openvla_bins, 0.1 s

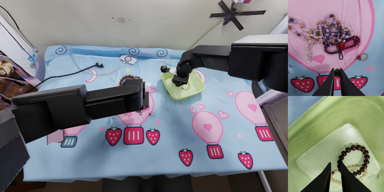R 184 -66 691, 0 48 88, 29 -84 46, 17. L -29 55 586, 2 50 86, 100 0 -3, 10. Base. Camera 599, 0 -49 -87

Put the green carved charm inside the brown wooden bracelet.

128 128 128 128 128 128 46 125 118 133 128 128 128 0 128 128 128
